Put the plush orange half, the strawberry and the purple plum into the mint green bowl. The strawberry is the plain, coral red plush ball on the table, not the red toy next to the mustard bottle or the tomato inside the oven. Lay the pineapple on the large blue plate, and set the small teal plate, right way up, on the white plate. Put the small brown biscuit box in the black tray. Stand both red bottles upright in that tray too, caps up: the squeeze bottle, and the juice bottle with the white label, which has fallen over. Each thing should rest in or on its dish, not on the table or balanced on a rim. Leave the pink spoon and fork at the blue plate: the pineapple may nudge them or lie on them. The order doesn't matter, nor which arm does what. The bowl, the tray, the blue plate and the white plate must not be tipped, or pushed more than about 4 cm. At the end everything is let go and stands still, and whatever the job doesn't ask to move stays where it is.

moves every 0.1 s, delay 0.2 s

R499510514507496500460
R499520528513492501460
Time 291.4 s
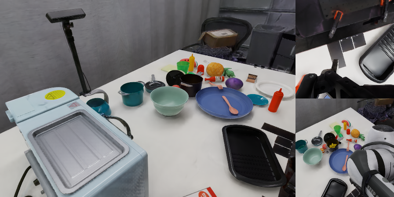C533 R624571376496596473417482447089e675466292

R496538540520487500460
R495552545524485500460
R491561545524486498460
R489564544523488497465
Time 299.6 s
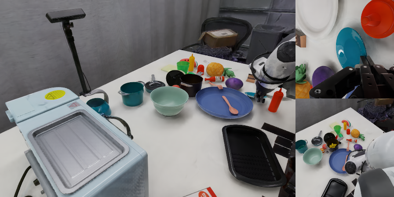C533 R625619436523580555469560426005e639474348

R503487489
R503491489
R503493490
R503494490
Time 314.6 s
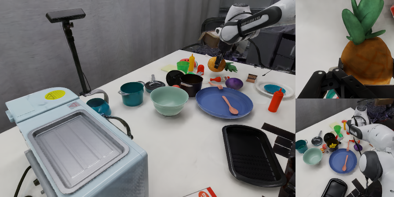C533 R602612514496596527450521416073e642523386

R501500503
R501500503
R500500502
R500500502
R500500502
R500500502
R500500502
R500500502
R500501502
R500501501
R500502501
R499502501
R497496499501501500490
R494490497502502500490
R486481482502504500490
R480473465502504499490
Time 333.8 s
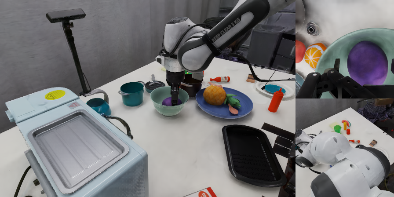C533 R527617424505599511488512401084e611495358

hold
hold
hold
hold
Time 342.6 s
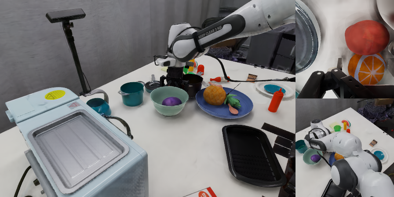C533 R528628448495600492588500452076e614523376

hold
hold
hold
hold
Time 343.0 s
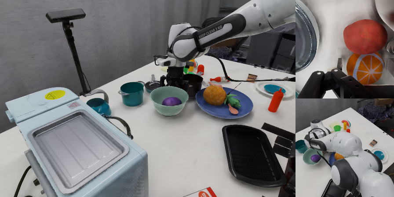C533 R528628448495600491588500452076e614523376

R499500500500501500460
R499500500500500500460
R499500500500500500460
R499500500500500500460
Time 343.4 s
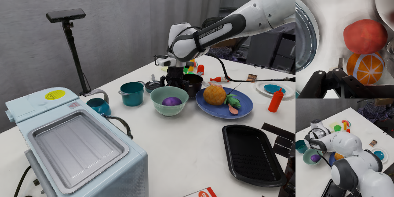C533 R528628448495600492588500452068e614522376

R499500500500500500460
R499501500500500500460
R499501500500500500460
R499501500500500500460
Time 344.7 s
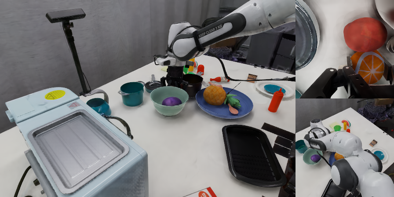C533 R528627448495599491588500452049e614522376

R496462502
R497462501
R497463499
R498463499498501500490
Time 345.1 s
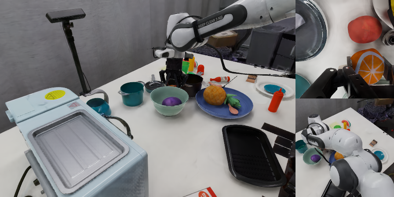C533 R527617449496600491588499452049e613520375

R498464499
R498469500499500501490
R497474502500500501490
R498483500
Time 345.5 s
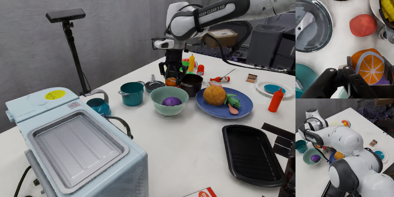C533 R526608450496600491588499452049e613517374

R499489498
R500494497
R500496497
R500496497
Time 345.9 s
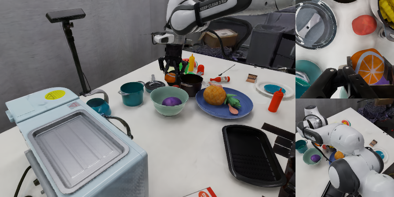C533 R525603451495600493588501452049e614515373

R500496497
R500496498
R500496499
R500498501
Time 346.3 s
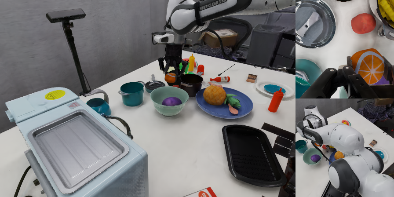C533 R526603450495600492588500452049e614515373

hold
hold
hold
hold
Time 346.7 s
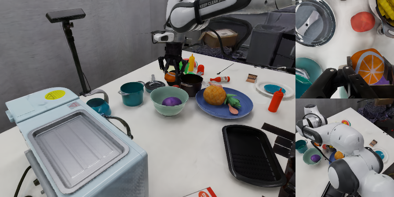C533 R525602450495599491587500451049e613515373

hold
hold
hold
hold
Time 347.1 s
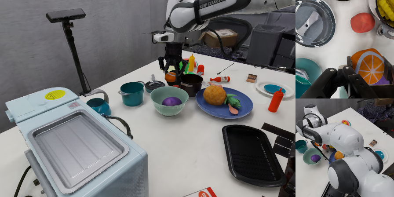C533 R526602450496600491588500452049e613515373

R499498494501502498490
R498495489503504495490
R490493470506504491490
R484492454510504487490
R483498440512503484490
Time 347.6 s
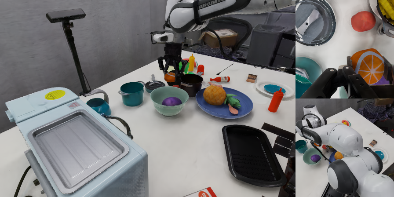C533 R524602449496600492588499452049e612515372

R486506434514503483490
R497510436513503483490
R506511440512503484490
R509509454511502488490
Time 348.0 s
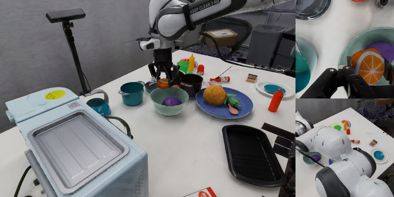C533 R516602431509600499587492451049e606510365

R508507465509501491490
R508509481507501495490
R508513492506500498490
R509514499505501499490
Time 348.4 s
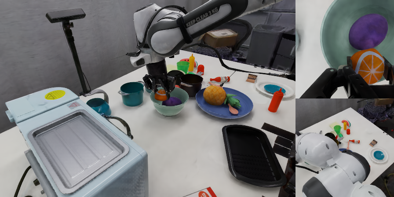C533 R514606417520598505586485450049e601506358

R509513502504501500490
R507509501504501500490
R505507500503501500490
R504505500503501500516
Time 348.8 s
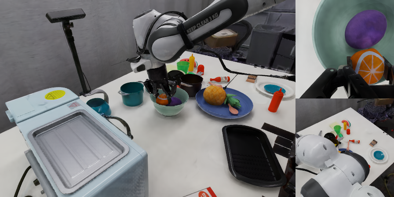C533 R515610414522597506586483451049e601505357

R503503500503501500516
R503503501504501500516
R503503501504501500509
R503503501504501500500
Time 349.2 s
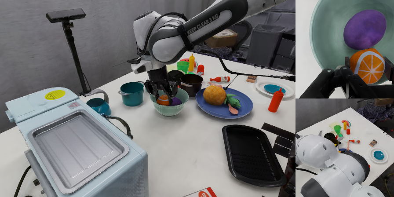C533 R516610414523597506585483451059e601505357

R503503501504501500500
R502502500503501501500
hold
R501498498
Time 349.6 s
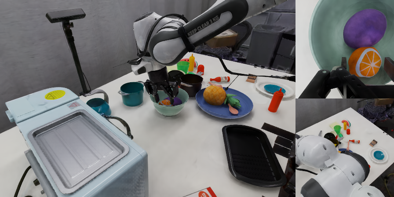C533 R516611414523597507585483450065e601505357

R501496499
R501496499
R501498500
hold
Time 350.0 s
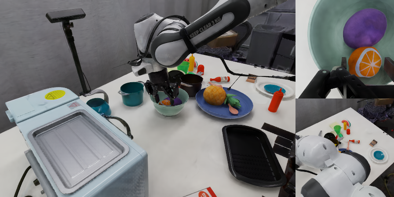C533 R516611414522597509585485450065e601504357

hold
R499502500
hold
hold
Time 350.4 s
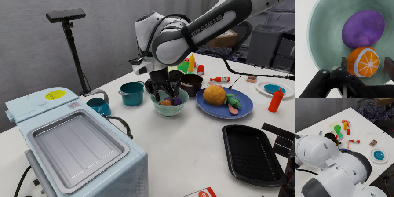C533 R517611414522597509585485450065e602503357

hold
hold
hold
hold
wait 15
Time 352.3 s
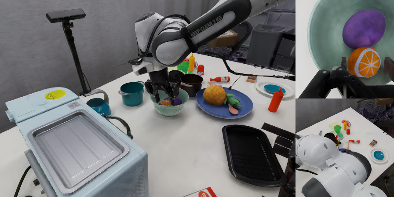C533 R516611414522597509585485450065e602504357

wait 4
R501485496499501499500
R501470493498503498500
R498465498499507500500
R496464503500510503500
R501476516500520507500
R508488526500528509500
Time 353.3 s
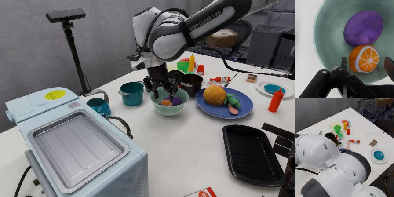C533 R515606415522597508584486448065e602504357

R522498537498536507500
R531503543497541506500
R529501547497544505505
R523497549496545505505
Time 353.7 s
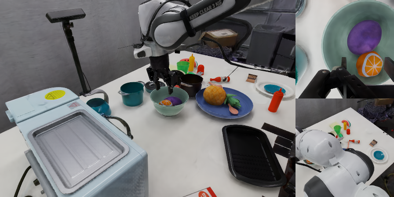C533 R517601423517598504569491428065e604503359

R517496550496545506500
R513497551496544506500
R513503549496542505500
R513508547496539505500
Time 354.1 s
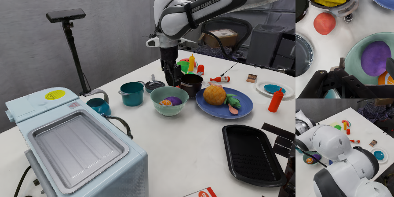C533 R526601439512599496533493406070e607508364

R511511540497533504500
R509512534497527504500
R503507527499518503500
R498502523501510503500
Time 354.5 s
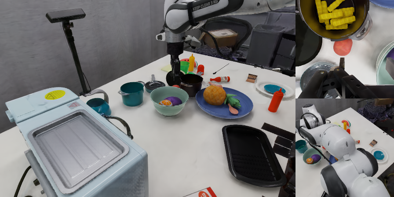C533 R531602453506599492497492400070e607518370

R495499514501506503500
R495497507500504502500
R497497501499503501500
R497497498499503500500
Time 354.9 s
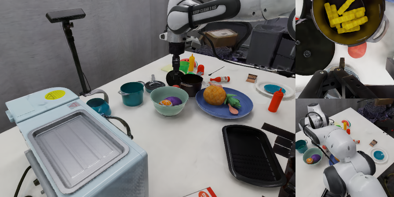C533 R532604460503600492488493401070e607526373

R498498497499503500500
R498498497499503500500
R500499498
hold
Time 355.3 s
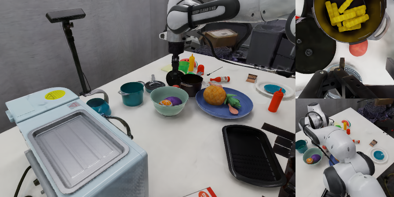C533 R531604461502600493487493401070e607528373

hold
hold
hold
hold
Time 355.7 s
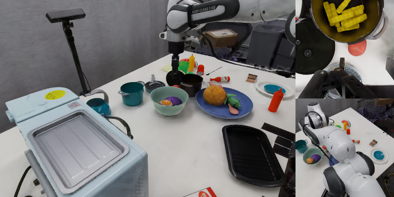C533 R531604460502600492485492401070e606528373

hold
R499505501500499501500
R498510503501498501500
R498515503
R498519503
R498520504
R498521504
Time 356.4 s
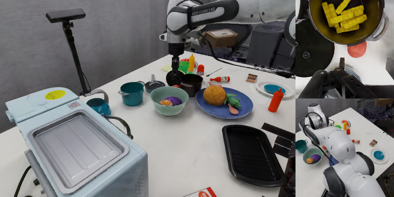C533 R531606460502600491485492401070e606529373

R499521503
R499521503
R499520502
R499520502
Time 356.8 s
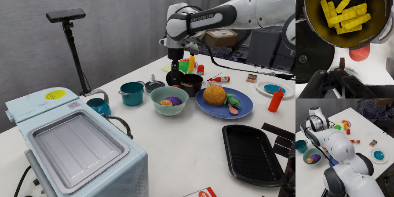C533 R531612460502600492485492401070e606531373

R499520502
R499520502
R500520502
R500520502
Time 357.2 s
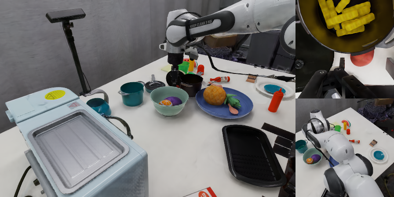C533 R531617460502600492485492401070e606533373

R500518500500498500500e500507501
R501515499e500507501
R500510501
R499505502
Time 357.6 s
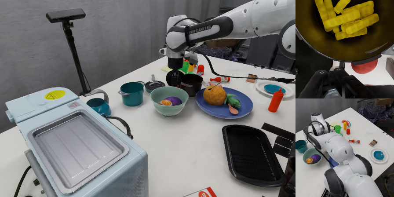C533 R532623459502600491485491402070e606536374

R498501503
R498500504
R498500504
R498500504
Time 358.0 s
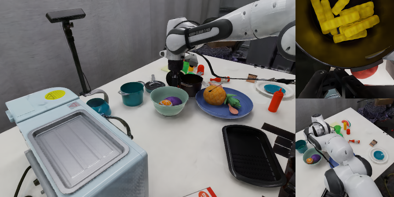C533 R532625459503599490485491402070e606537374

R498500504
R499500503
R500501502
hold
hold
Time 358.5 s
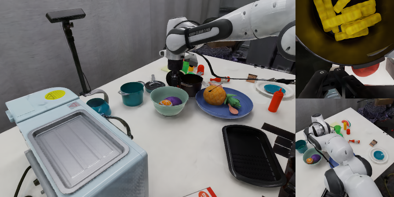C533 R531624460502600491486492401070e606537374

hold
hold
hold
hold
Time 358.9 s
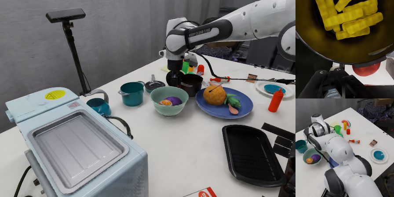C533 R531625460502600492487492401070e606537374

hold
hold
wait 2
R500500499500500500460
R500499499500500500460
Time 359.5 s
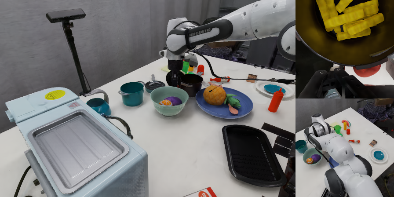C533 R531625460502600492487492401070e606537374

R500499499500500500460
R501498499500500500460
R501498499500500500460
R501497499499500500463e500500500
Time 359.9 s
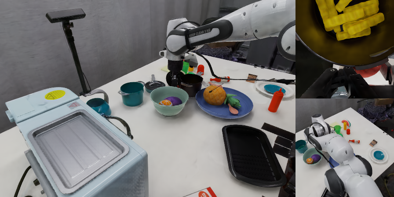C533 R531625460501600492487492401043e606537374

R501497499499500499466e500500500
R501497499499500499466
R501497499499500499466e500500500
R501498499e500500500
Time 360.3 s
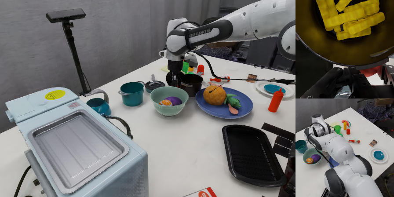C533 R531625460501600492487492401035e606537374

R501498500e500501500
hold
hold
R497493496
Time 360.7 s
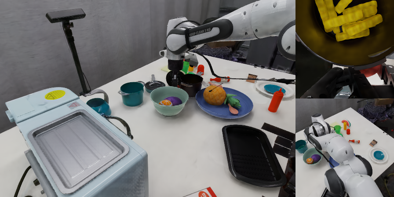C533 R532624460502600491487491401035e606536374

R496485492499501500490
R496475491
R497467490
R499463491499501498490
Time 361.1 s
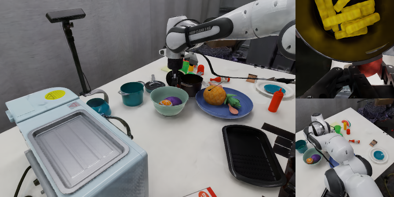C533 R531622459501600491487491401035e606536374

R500462490e500475495
R500464491
R500465494
R498471497501502500490
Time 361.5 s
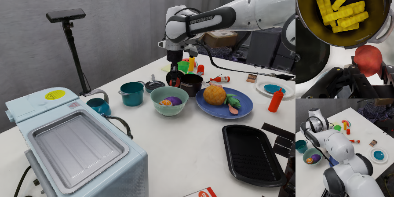C533 R530612458502599490488490401035e606531373

R497476501
R497485500
R498493499e500495498
R497498498e500495498
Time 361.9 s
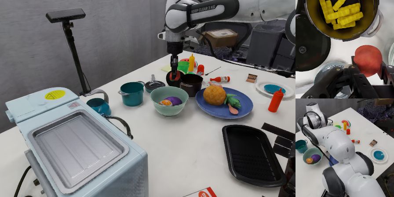C533 R530603458502600491488491401034e606528372

R497501498e500495498
R497501498e500495499
R497501499e500495499
R498501499e500495499
R498501499e500495499
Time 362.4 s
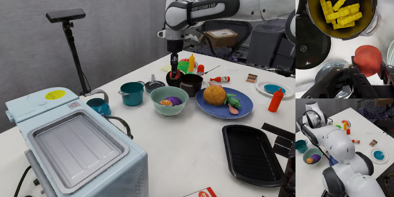C533 R530601458502600491488491401034e606528372

R498501499e501495499
Re501495500
Re502495500
Re502495500
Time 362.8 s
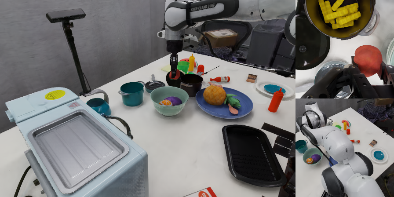C533 R529601458502600491487491401034e605528372

Re502495500
R492494494502501501490e501481495
R484487486504502500490e499470490
R473482468504502500490
R467478451502501500490
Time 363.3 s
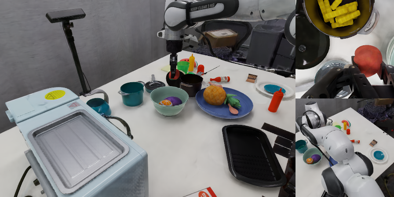C533 R528601457501600491486492401034e605527371

R469487439500499501490
R475499434497499502490
R482511434495498501490
R487518436494498500490
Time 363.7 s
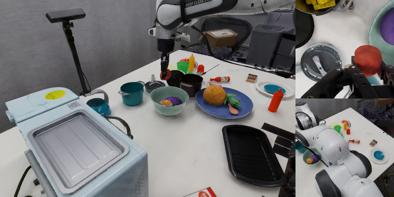C533 R516597446499600494484494401034e603519367

R490519448495497500490
R490517458497497500490
R496516473498497500490
R500516483500497500490
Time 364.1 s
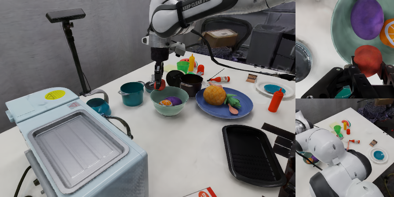C533 R509602430499599489486488402034e602512363

R503514489
R504512492500498500490
R505508492
R504506493499498500490
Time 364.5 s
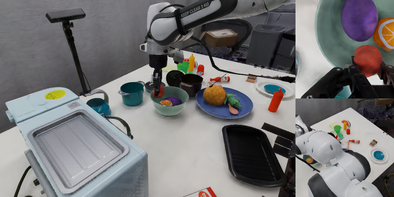C533 R508607426499599487487487402034e601512362

R504503495500498500526
R503502496500498500526
R503501496500498500526
R503501496500498500518
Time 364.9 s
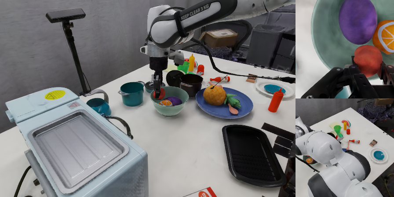C533 R509609425500599487487487402038e601512362

R503501496500498500509
R503501496
R502501497
R502499498
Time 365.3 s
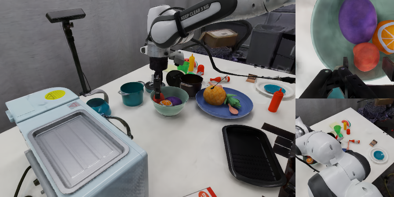C533 R509609425500599487487487402060e601512362

R501498499
R502497499
R502497500
R502498501
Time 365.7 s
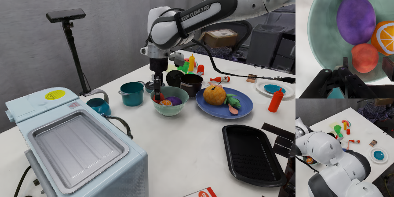C533 R509610424500599486488486402060e601512362

hold
hold
hold
hold
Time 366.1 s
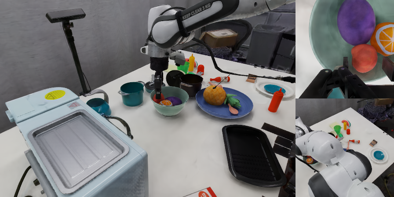C533 R510609424500599487489487401060e602511362

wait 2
R502486500499500500500
R505472500498499499500
R507466509501496500500
R508465516504494501500
R525474526507490500500
R543485531508487498500
